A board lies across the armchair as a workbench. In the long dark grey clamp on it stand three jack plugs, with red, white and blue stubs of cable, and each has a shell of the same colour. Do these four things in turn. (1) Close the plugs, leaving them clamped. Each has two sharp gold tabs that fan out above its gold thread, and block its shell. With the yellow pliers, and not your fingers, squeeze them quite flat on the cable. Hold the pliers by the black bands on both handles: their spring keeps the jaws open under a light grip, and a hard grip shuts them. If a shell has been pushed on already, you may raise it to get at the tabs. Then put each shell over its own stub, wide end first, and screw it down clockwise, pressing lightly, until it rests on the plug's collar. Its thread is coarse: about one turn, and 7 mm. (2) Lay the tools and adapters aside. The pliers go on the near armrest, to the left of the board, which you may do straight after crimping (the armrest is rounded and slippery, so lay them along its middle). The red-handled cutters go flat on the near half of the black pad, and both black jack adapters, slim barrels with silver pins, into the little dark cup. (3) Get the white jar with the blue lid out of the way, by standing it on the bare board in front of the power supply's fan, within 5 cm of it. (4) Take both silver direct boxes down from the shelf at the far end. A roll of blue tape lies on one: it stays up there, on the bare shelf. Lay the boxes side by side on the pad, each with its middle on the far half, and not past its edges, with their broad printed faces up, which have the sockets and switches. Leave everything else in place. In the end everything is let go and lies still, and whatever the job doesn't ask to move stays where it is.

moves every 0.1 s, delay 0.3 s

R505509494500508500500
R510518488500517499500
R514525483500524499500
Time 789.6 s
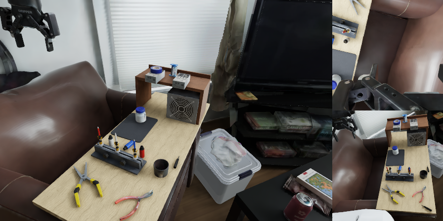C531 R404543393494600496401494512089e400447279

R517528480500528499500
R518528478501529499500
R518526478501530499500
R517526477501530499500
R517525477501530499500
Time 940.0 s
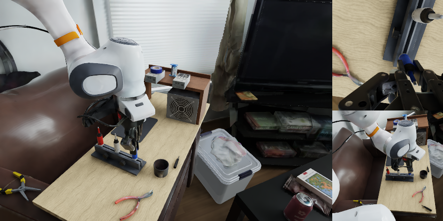C531 R478614366501600502538498593020e415462322

R499508505498570502500e481515521
R498507507498570501500e480515520
R498506509499570501500
R498504511499570501500
R500503513500570500500
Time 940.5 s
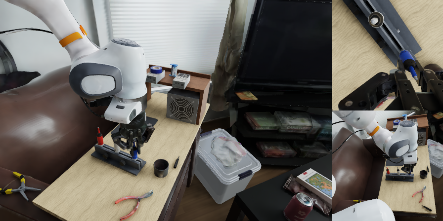C531 R479615364500600501595499530020e410465326

R501503514500562500500
R503503514500553499500
R505502514500535499500
R507501514500521499500
R508501513500511499500
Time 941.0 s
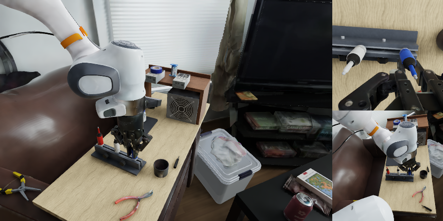C531 R477616363499600500587501451020e405467328

R508500513500507499500
R508500512500505498500
R508500512500504498500
R508500511500503498500
R505501508
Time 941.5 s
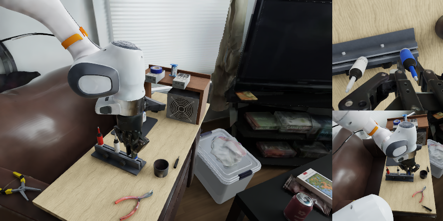C531 R476616364498600500579501438020e403468330

R502501504
hold
R497501498
R497500497
R497500497
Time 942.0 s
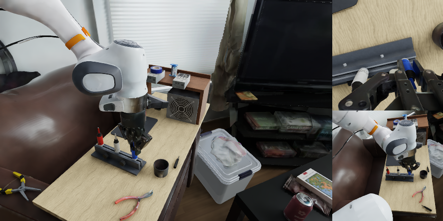C531 R479616367501600500577499436020e401471333

R496500497
R497500497
R497500497
R497500497
R497500498
R497500498
R498499498
R498499499
R498499499
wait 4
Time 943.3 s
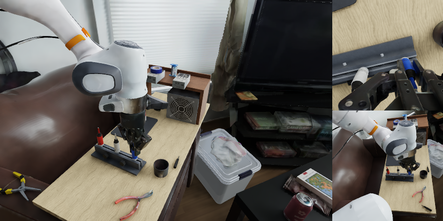C531 R478616366500600500576500435020e401471333

R501499502
R501499503
R501499503
R501499503501499500525
R501499502501499500525
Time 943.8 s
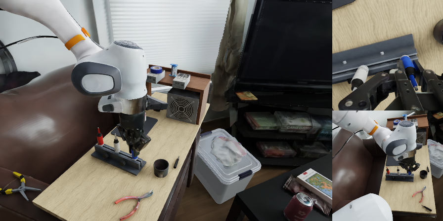C531 R478616366500600500576500436020e401471332

R501499502501499500523
R501500502500500500514
R500501502500500499505
R500501502
hold
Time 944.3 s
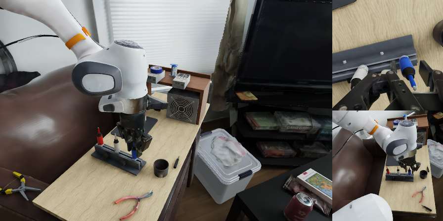C531 R478616366499600500577501436045e402470332

hold
hold
hold
hold
hold
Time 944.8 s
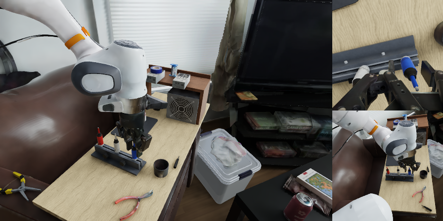C531 R478616367500600500577500437045e401470332

R500476500
R500452500
R506437503498499502500
R505433505498498505500
R513460506493495509500
R523486508489492511500e512521524
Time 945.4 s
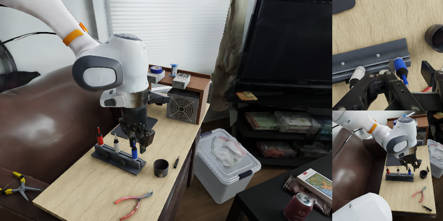C531 R482607367504600498578496437045e401468330

R525503506487492509500e513534539
R533519506485490507500
R537529507483488506500
R539534509481487507500
R531528506485489506500
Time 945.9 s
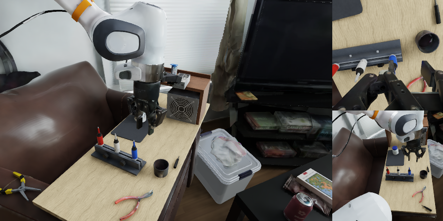C531 R489597371494600493582501443045e405468329

R533528507485489506500
R534527509485488507500
R535527511485488508500
R530523510487490507500
R527522508488491506500
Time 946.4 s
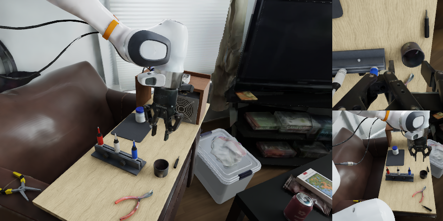C531 R501606374490597477588498453045e414483342

R523520507488491506500
R519517507489491505500
R517515506490492505500
R513513505491493505500
R510511504492494505500
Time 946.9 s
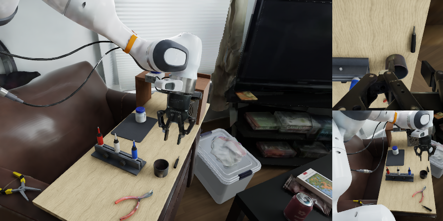C531 R510612376488593466592498461045e424496347

R508509503493495504500
R507508503494495504500
R506508502494495504500
R506508502494495504500
R503507501494496504500
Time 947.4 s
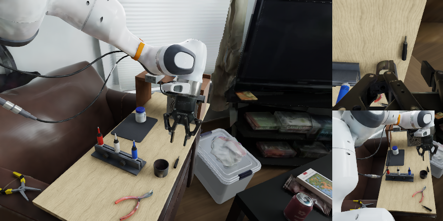C531 R516616378487591460594498466045e431505348

R501506500495496504500
R498505500496497503500
R496504499496497503500
R495503499496497503500
R495502499496497503500
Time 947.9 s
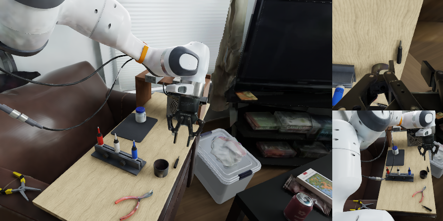C531 R519617379487590458595498468045e434510348

R497503499497498502500
R499503499
hold
hold
hold
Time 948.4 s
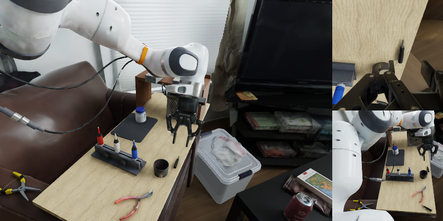C531 R517618379486588455595500470045e435511349

R500498500
R499498500
R499498500
R499498500
R499498500
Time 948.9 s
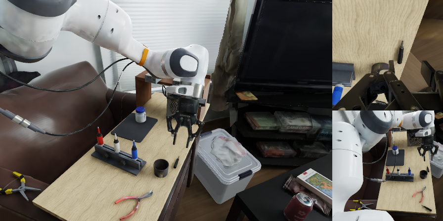C531 R518618379486588454595500470045e436513349

R499498500
R497509494
R495517490
R494524487
R496522489
R498522491
R498521493
R498520494
R498519495
R498517496
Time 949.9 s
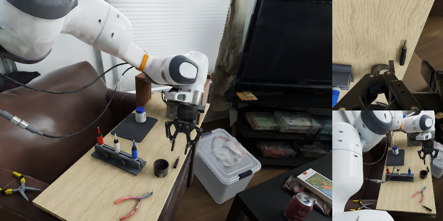C531 R516624374484587453595501469045e435513349

R498516497
R498516497
R498516497
R499514498503500498500
R499512500503500498500
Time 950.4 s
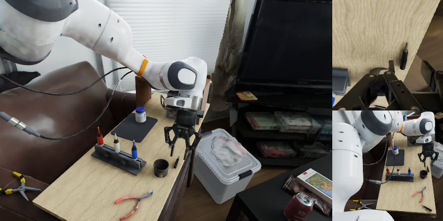C531 R516627372484586452595501470045e435514349

R499510501503500498500
R499509502503501499500
R499508503503501499500
R499508503503501499500
R500507502
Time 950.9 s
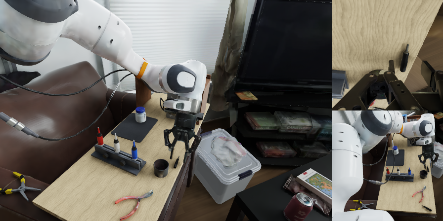C531 R515629371485586452595500470045e435515349

R500505500
R500503500
hold
hold
R501498499
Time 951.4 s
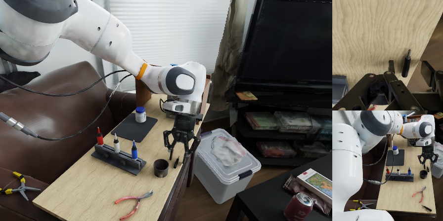C531 R515631372485588455595501469045e434515350

R501498499
hold
hold
hold
hold
R500500500500500500460
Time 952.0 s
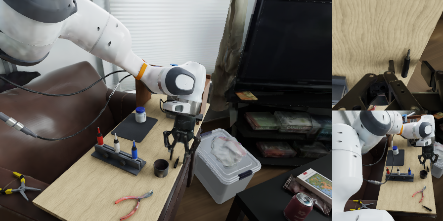C531 R515631372485588455595500469045e434515350

R500500500500500500460
R500500500500500500460
R500500500500500500467
R500500500500500500476
R500500500500500500486
R501500499500500500491
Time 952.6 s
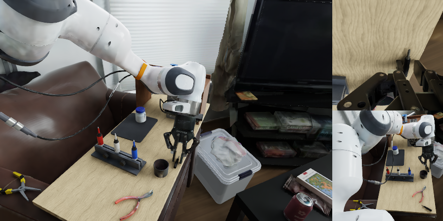C531 R515631372485588455595500469014e434515350

R501500499500500500491
R501500500500500500492
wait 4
R501477500
R500455500
R494445497504498500492
R484442494507497501492
R477456492513495501492
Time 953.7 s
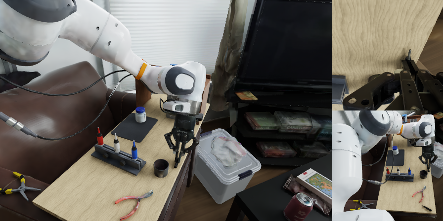C531 R517629372487588455595499470008e432512350

R475471491519494501492
R473484490523493501492
R472489488525493501492
R471491488526492501492
R468491490526491501492
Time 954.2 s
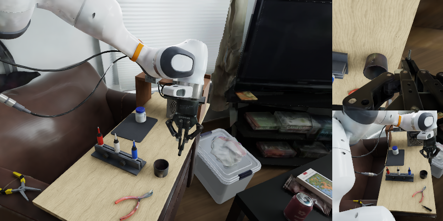C531 R517614371492594468597500477008e426497347

R466491492527491501492
R466491494527491501492
R466490495527491501492
R469489495527490501492
R471487496528490501492
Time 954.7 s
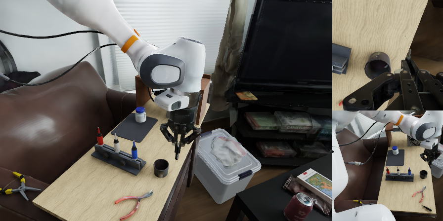C531 R512614367497600497599502489008e423481339

R474486496528490501492
R475485497528490500492
R478484498527491499492
R482485500520493499492
R484489502514494500492
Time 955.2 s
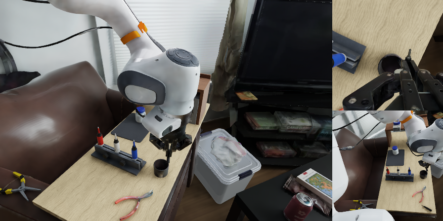C531 R505614363496596528600504502008e427470327

R484494506511495501492
R484498509511495501492
R485501508511496502492
R487502506510496502492
R489501505508497502492
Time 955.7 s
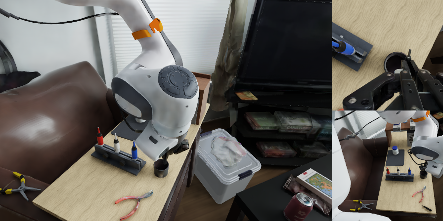C531 R503613361496590544600500509008e432466320

R491500506506498502492e508498491
R492499507504499502492e507498493
R493498508504499502492
R494496508503499502492
R495496508503499502492
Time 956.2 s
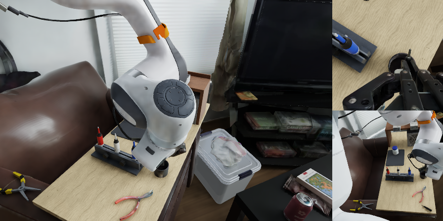C531 R501615361495587549599499511008e434466319

R496495507503499501492
R498495505
R499496503
R499497501
hold
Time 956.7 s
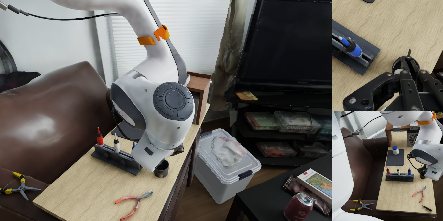C531 R500614362494586551599500512008e435466318

hold
R498501499
R498502499
R499501499
R499501499
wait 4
R500506500
R501510500
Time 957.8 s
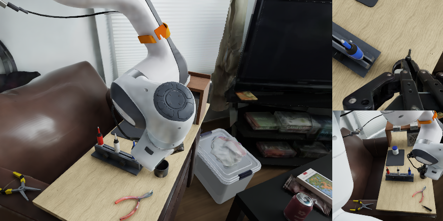C531 R499614363494585552599500512008e435465317

R501513500
R501516500
R502517500
R503517500
R504517500
R505516501
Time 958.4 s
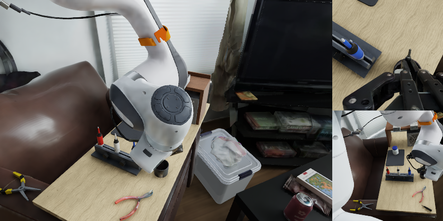C531 R498616362494585553599500512008e435466318

R506514502
R507511502
R507508503
R507507503
R507506503
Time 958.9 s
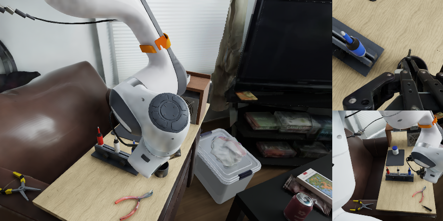C531 R497619362494585552599500512008e436468320

R507506502
R506506501
R504505501
R502504501
hold
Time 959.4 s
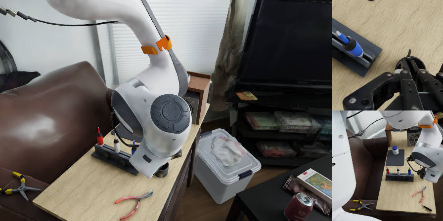C531 R499620362494585552599500512008e437469321

hold
R500498500
R500498499
R499498499
R499498499
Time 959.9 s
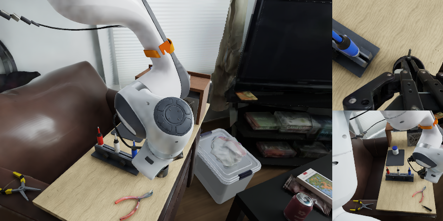C531 R500621363494585552599500512008e438470322

R499498499
R499498499
R499498499
R499498499
R499498499500500500516
R499498499500500500516
R499498499500500500516
R499498499500500500507
R499498499
R499498499
hold
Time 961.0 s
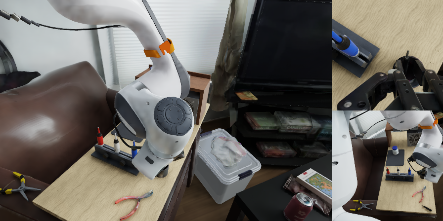C531 R500621363494585552599500512024e438470322

hold
hold
hold
hold
R498484492498498500521
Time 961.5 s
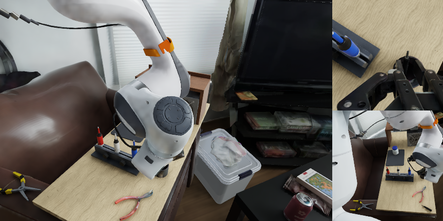C531 R499620363494585552599500512024e437469321

R496468483497496499521
R492470470496492499519
R488477461495491498510
R483489455493489498500
R481499452492488498500
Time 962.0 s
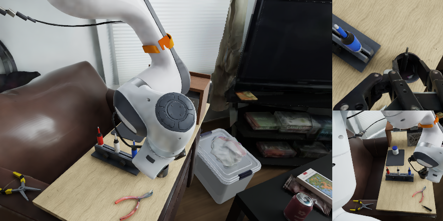C531 R500616359492586550599499517044e436467318

R482503452491486497500
R485505452491486497500
R487504452492486496500
R489503451492486496500
R489502451492486495500
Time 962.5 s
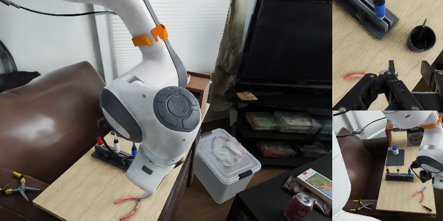C531 R494614341487590542595499531045e434461310

R490502451492486495500
R490502451492486495500
R491501454493486496500
R495500466494489496500
R497499471495491496500
